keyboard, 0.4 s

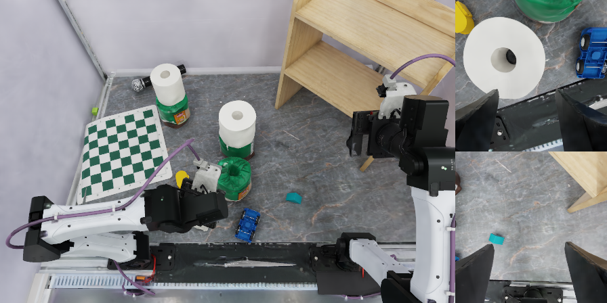R 311 618 374, -4 66 75, 100 0 6, 77. L -91 792 269, 20 79 58, 94 3 -35, 60. Camera 951, -3 87 49, 100 3 0

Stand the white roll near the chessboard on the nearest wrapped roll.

L> d10 f32 w17 x1
